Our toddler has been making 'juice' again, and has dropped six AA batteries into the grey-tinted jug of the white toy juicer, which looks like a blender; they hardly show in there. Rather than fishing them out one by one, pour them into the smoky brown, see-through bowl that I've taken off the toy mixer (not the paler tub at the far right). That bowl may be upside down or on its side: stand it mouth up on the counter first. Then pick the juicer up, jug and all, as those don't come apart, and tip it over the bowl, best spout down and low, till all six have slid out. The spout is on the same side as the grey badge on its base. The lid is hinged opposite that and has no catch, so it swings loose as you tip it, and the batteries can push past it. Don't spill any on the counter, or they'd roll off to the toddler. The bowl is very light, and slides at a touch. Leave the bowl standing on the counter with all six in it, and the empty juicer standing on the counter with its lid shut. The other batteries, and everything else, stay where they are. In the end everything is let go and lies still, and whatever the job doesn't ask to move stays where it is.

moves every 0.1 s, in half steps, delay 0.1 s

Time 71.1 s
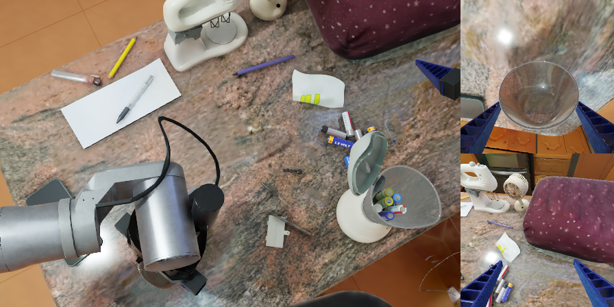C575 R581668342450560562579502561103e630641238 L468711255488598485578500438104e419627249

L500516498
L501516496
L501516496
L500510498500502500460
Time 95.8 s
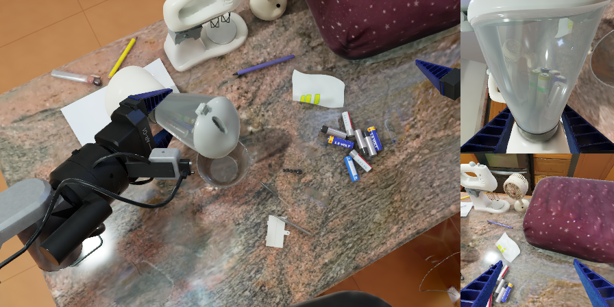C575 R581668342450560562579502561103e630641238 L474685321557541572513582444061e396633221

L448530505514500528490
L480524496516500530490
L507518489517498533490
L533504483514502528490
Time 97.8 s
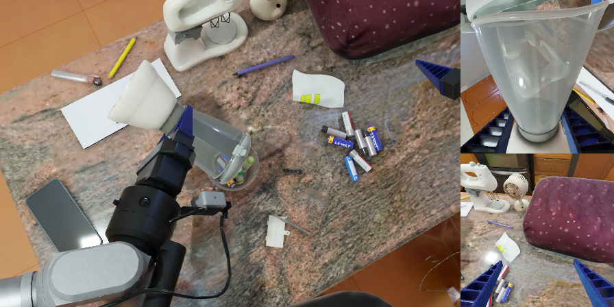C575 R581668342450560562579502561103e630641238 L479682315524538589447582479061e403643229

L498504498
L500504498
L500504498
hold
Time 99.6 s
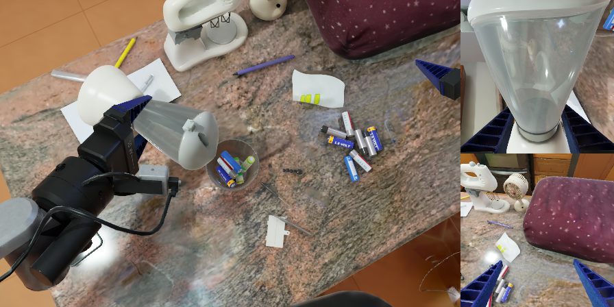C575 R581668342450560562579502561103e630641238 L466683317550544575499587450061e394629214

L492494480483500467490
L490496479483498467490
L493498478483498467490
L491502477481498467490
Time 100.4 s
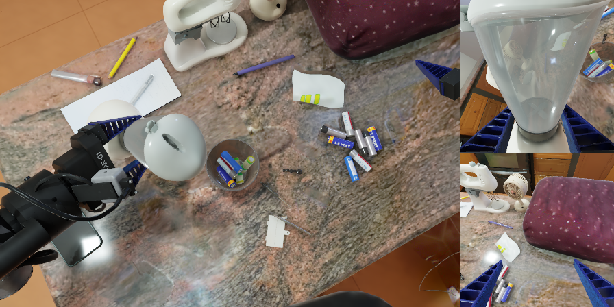C575 R581668342450560562579502561103e630641238 L465682306570532564538559429061e392625208

L493506478483498467490
L491512477481498467490
L493514478481498467490
L495514476481500467490
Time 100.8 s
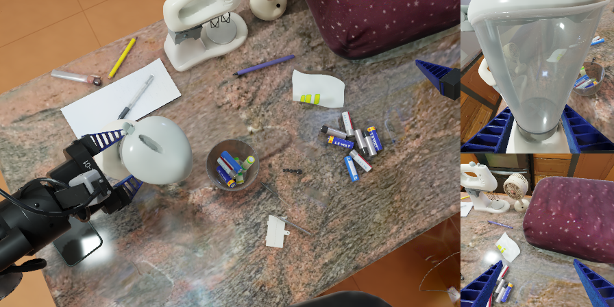C575 R581668342450560562579502561103e630641238 L464683302576522561550539423061e392627208

L495516476481500465490
L493516478481498467490
L495520476481498467490
L495520476481500465490
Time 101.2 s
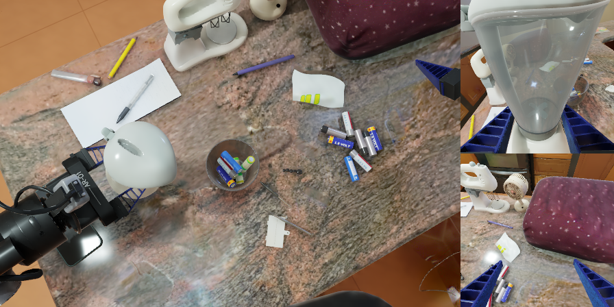C575 R581668342450560562579502561103e630641238 L464685297580512559556519420061e392630208

L496528483485500474490
L494532490491498486490
L497526493494498490490
L497522495495500493490
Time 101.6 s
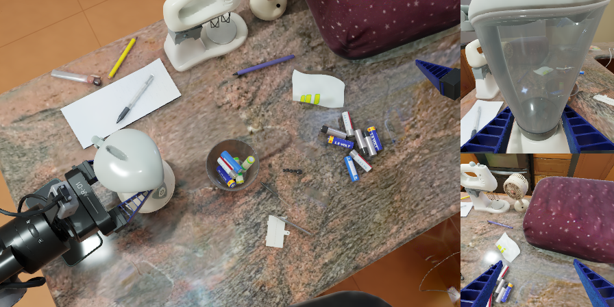C575 R581668342450560562579502561103e630641238 L464690294581505558558503419061e393636209

L497518497
L498516500
L498516500
L500516500
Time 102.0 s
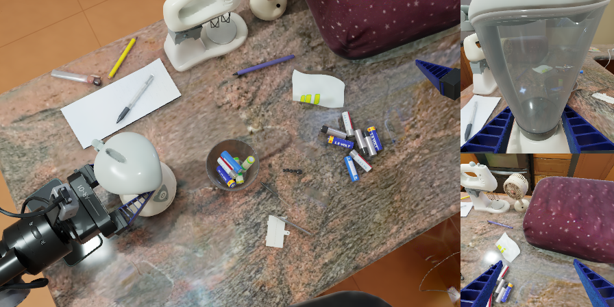C575 R581668342450560562579502561103e630641238 L463694294581504558558500419061e394639210

L498514498
L500508498
hold
hold
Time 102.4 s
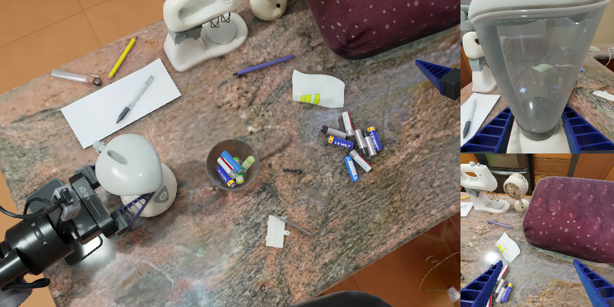C575 R581668342450560562579502561103e630641238 L463696294581504558558500419061e394641210

hold
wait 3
L500500500500500500523
L500500500500500500523
L500500500500500500520
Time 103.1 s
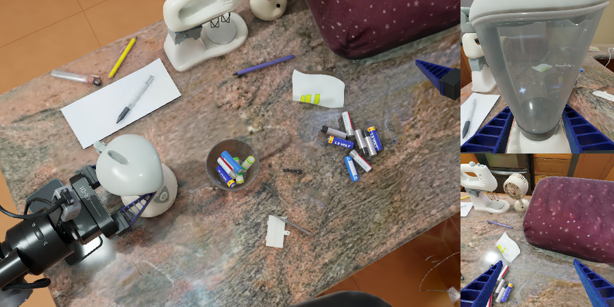C575 R581668342450560562579502561103e630641238 L463696294581504558558500419071e394641210

hold
hold
hold
hold
L480496487500500500521
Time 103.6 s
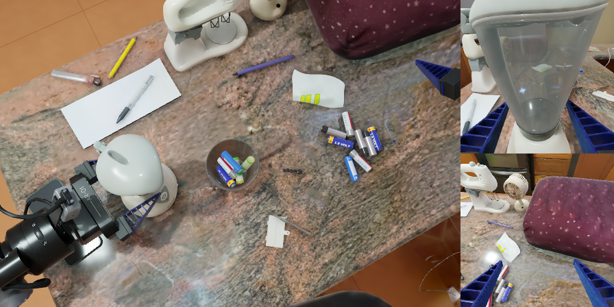C575 R581668342450560562579502561103e630641238 L463696294581504558558500419082e394640210

L462494475500500500521
L450492466498498500512
L452488465
L458478468
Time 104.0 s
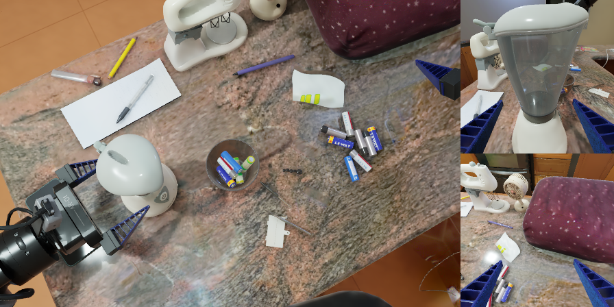C575 R581668342450560562579502561103e630641238 L456694289581503558558500419103e393637207

L463468471
L467460474
L471456475
L485472486
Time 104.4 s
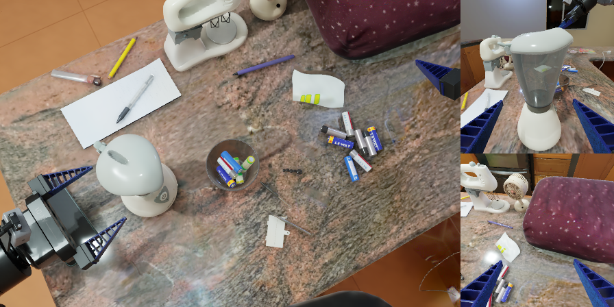C575 R581668342450560562579502561103e630641238 L449687284581503559559500419103e391631202

L495490495
hold
hold
hold
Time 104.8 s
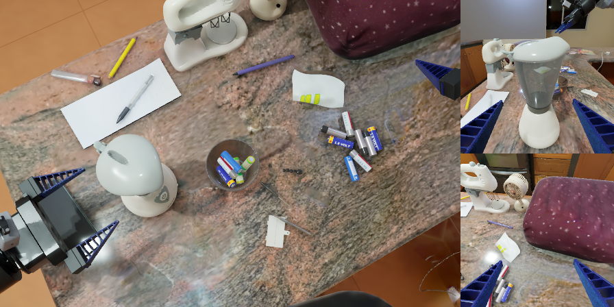C575 R581668342450560562579502561103e630641238 L447685283581503559559500419103e390628200

hold
hold
hold
hold
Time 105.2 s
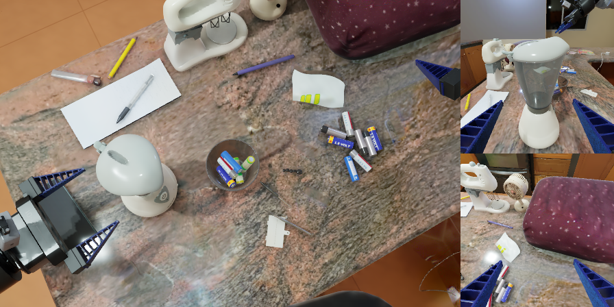C575 R581668342450560562579502561103e630641238 L447685282581503558558499419103e390628200

hold
hold
hold
hold
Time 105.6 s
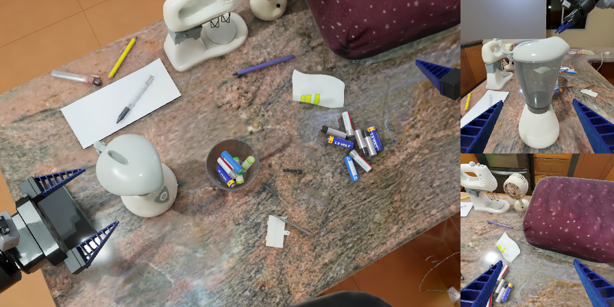C575 R581668342450560562579502561103e630641238 L447685282581503558559500419103e390628200

hold
hold
hold
hold
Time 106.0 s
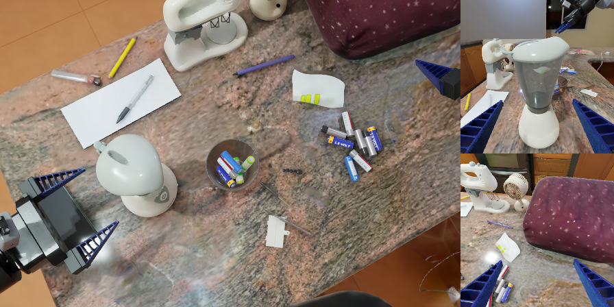C575 R581668342450560562579502561103e630641238 L447684282581503558558499419103e390628200

done
